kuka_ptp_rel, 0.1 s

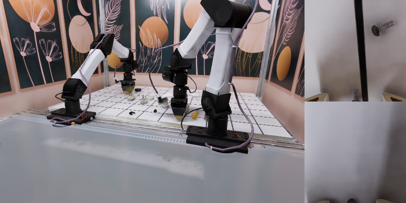R joints 51 83 38 -44 0 -48, 136 -148 15, 1 1 -100, 99 13 1, 28. L joints -5 139 116 -66 0 -92, 469 264 14, 0 -1 -100, 100 -6 0, 29. Camera -599 -283 295, 91 32 -28, 33 -94 0

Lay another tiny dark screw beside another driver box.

R: GRIP(28.9)
L: GRIP(29.0)
